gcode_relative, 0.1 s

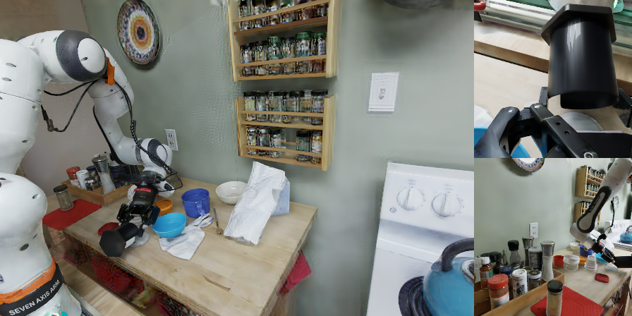R 272 60 49, -80 -28 -54, -33 94 -1, 69. Camera -76 -623 532, 77 53 -35, 54 -84 -8

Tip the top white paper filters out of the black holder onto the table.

G91 G1 X0.0 Y0.0 Z0.0 A0.0 B0.0 C0.0 S29.1
